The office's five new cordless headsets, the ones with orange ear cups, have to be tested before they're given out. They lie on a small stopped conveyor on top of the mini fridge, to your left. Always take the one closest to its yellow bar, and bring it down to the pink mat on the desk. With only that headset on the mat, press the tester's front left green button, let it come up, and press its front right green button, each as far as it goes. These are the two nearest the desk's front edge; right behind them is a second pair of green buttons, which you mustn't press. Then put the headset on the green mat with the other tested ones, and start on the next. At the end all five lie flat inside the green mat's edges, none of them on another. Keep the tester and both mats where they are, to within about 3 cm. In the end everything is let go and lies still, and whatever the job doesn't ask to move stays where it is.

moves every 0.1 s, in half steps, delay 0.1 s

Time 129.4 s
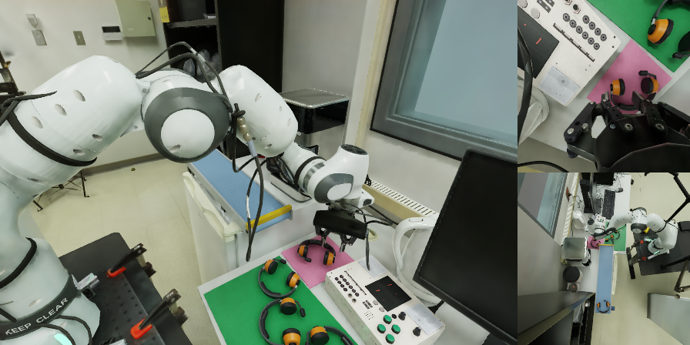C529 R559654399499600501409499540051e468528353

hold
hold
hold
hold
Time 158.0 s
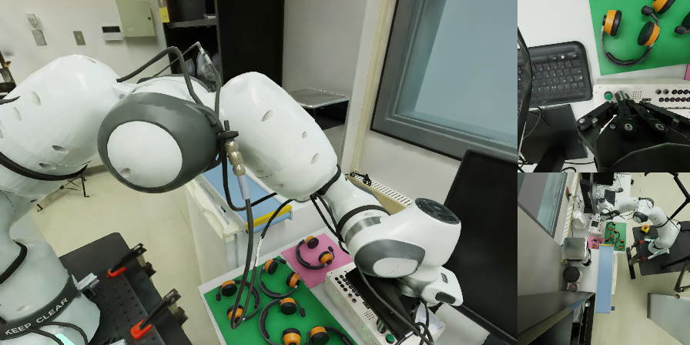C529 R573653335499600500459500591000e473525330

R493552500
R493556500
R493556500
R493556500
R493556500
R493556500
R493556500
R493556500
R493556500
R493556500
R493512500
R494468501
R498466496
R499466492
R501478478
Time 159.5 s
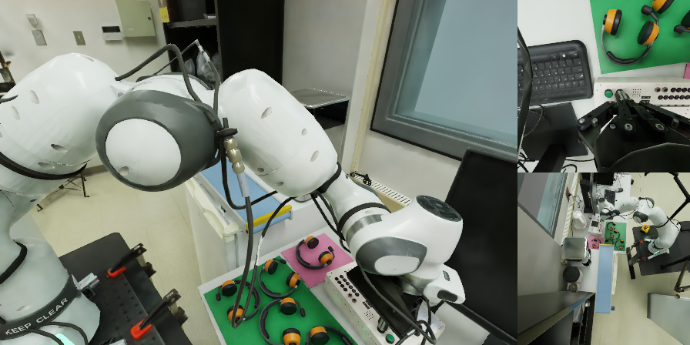C529 R574651335500600500459500591000e472525329

R506488469
R510498467
R514506468
R511518479
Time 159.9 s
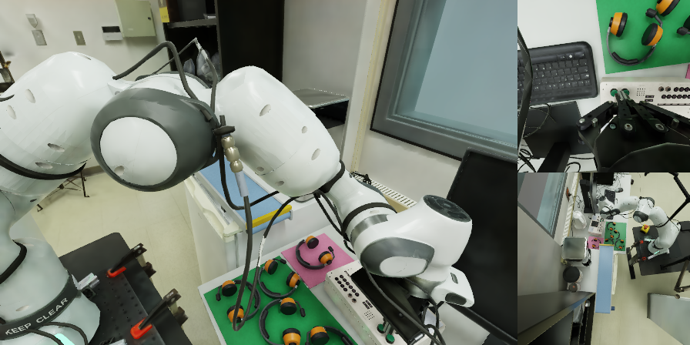C529 R575650331499600500459500591000e473525328

R509526489
R505528496
R504524501
R504518501
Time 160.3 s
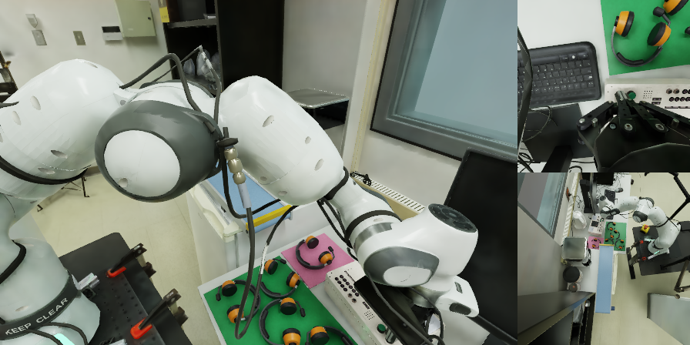C529 R575653330499600500459500591000e473527328

R504518501
R503522500
R503526500
R502530501
R500534500
R500538500
R497544500
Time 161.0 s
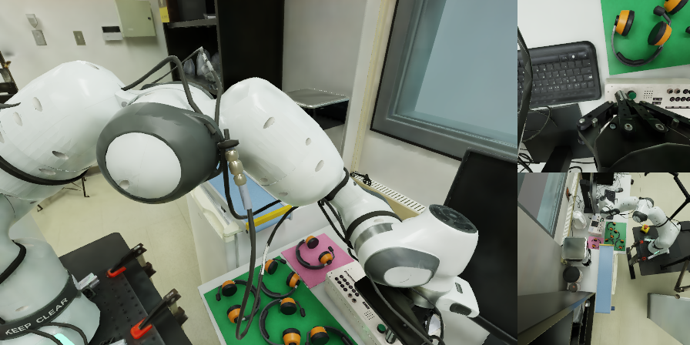C529 R575653330499600500459500591000e474528328

R497548500
R494550501
R494552501
R493556500
R493556500
R493556500
R493556500
R493556500
R493556500
R493556500
R493556500
R493556500
R493516500
R493476500
R486458502
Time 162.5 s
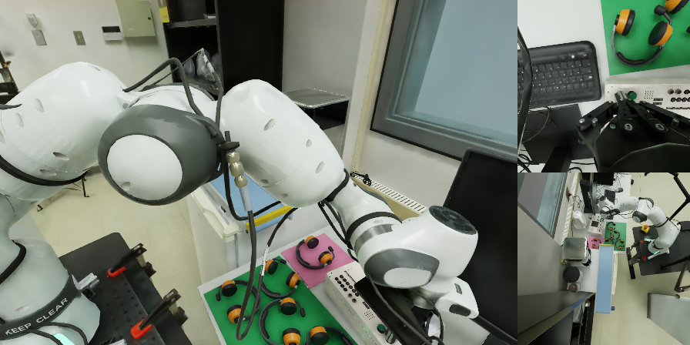C529 R576653330499600500459500591000e473527328

R480440503501498498500
R447446533501494498500
R414454562500490500500
R391470603500486500540
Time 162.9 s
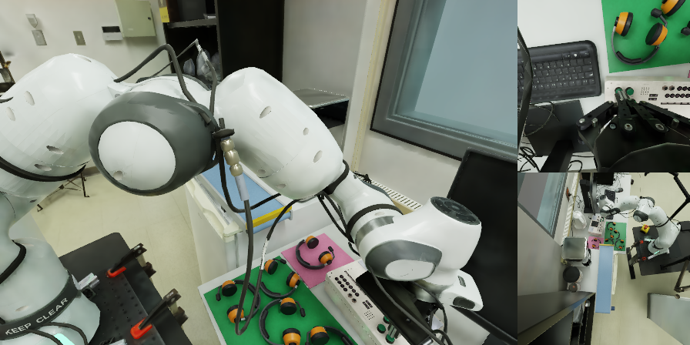C529 R572647334499600500456499590002e471522330

R380482630501484498540
R395488649500490497540
R413490655498498496538
R442490660498504496529
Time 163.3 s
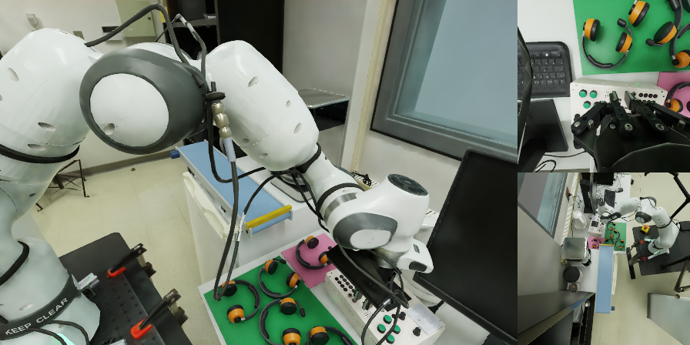C529 R560647357498600501450498587035e467515338

R464490662498508496520
R480494661498510496511
R492498661498510496500
R500520644497510498500
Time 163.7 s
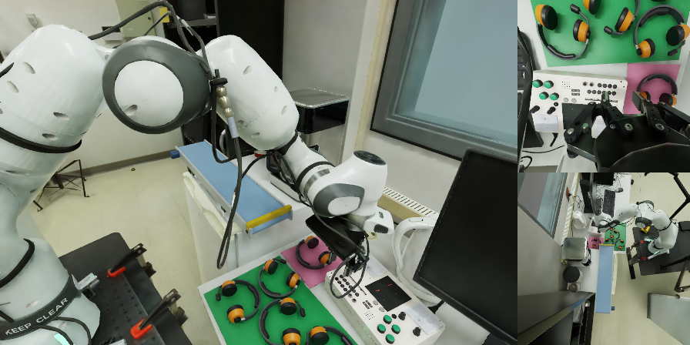C529 R556646380499600501452498588051e465516347

R505542628497508498500
R509554590497508498500
R511556561497506498500
R512538530496506499500
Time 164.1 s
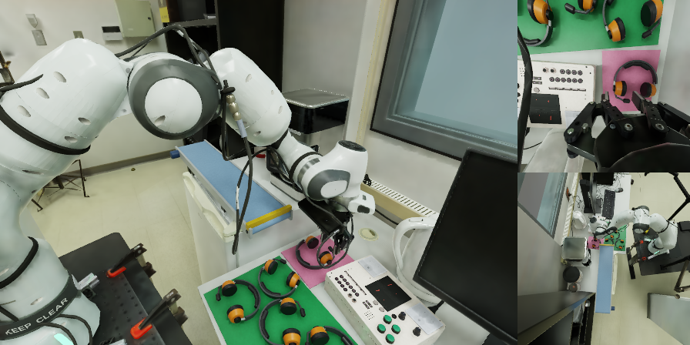C529 R555652397499600501453498588051e465522354

R513520510497504498500
R512506501
R507498498
R505496496
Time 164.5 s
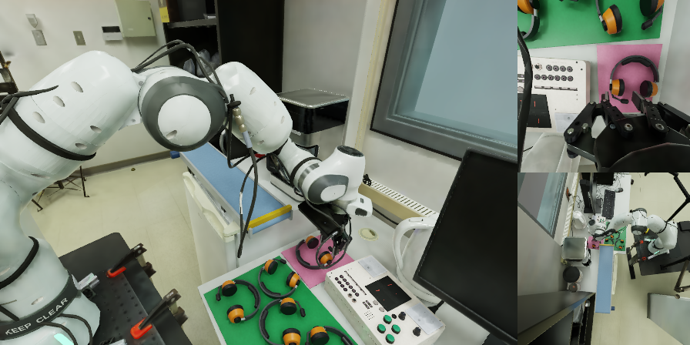C529 R557655399500600502454498589051e466526356

R504498495
R501498496
R501500496
R501500496
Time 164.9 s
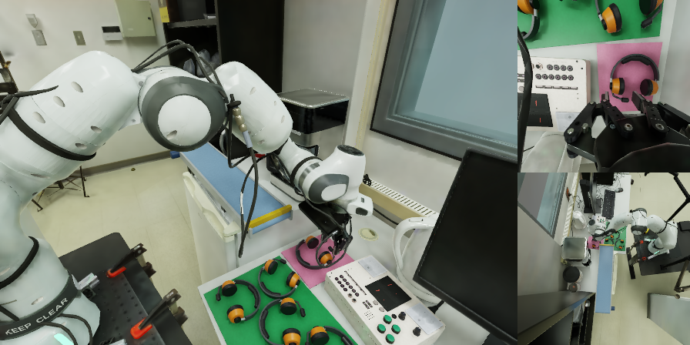C529 R557654399500600501455499589051e466526356

hold
hold
hold
hold
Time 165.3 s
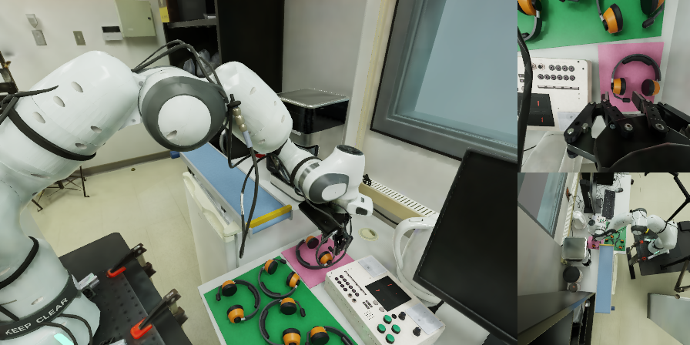C529 R557654398500600500455500589051e466526356

R497512500500502500500
R494526501
R493544500500504500500
R493556500
R498562503
R505564506
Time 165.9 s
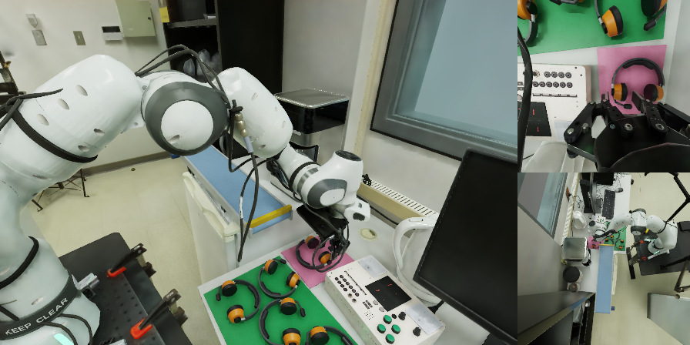C529 R554662397498600499457500590051e467530356

R510554507
R513544510
R514528511
R514514511
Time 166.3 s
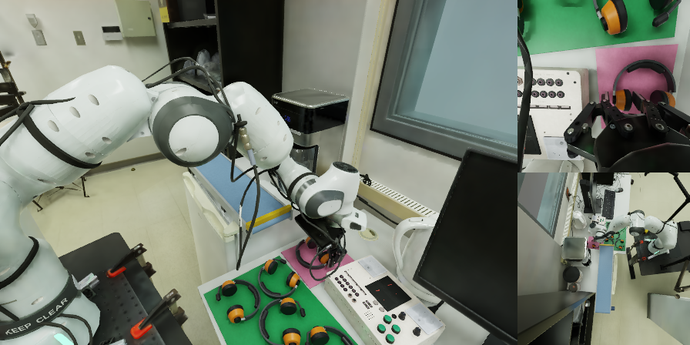C529 R554668397498600499457500590051e468533357

R513506510
R511502509
R510502507
R510504507
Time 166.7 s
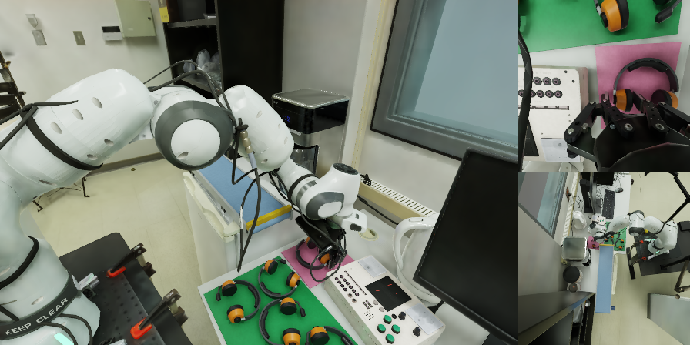C529 R555668397499600499457500590051e468534357

R506504505502502497460
R504504505501502498460
R503502502501502498460
R502498501500500500463
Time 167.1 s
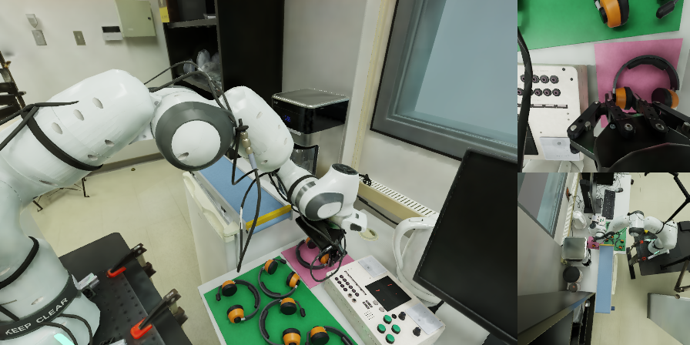C529 R556668398500600500457500590036e468535357

R502492501500500500465
R500484500500500500465
R498456499500500500465
R496426499
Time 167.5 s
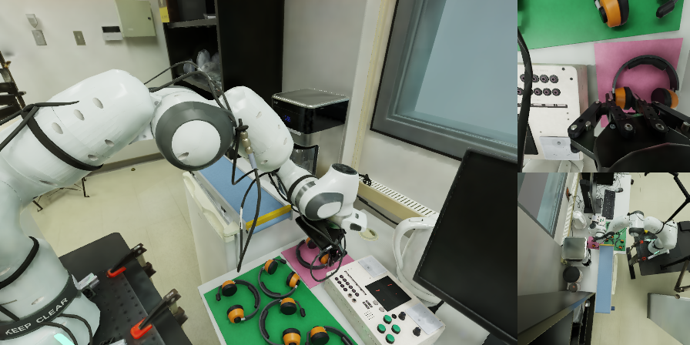C529 R556668398500600500457501590036e468534357

R486380492
R473340482
R432348440
R397370401500498507490
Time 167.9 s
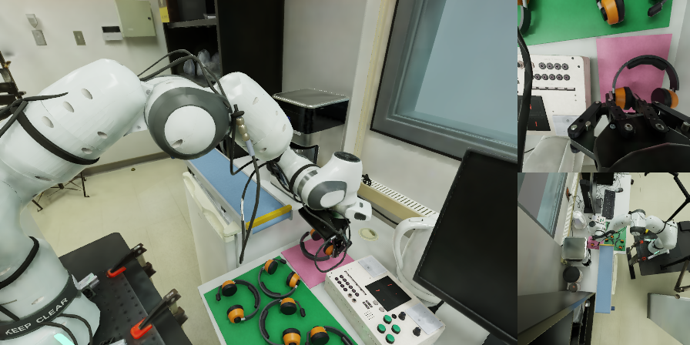C529 R559654399504600501457501590036e465525355

R364416365498496509490
R349452346501494508490
R343472336502492507490
R344478339504490505490
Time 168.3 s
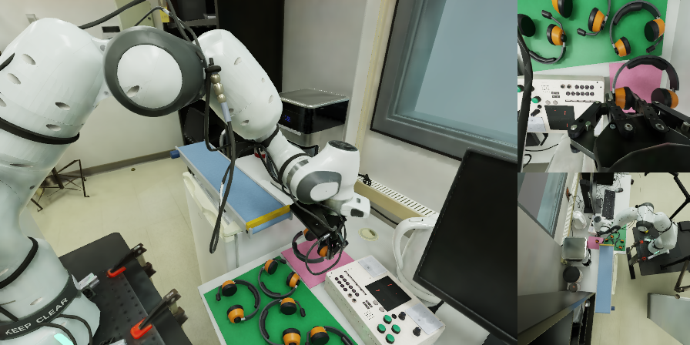C529 R544647377501600499457502590036e459507348

R356476339502490504490
R371472337503490502490
R396472334503490502490
R418472328504490501490
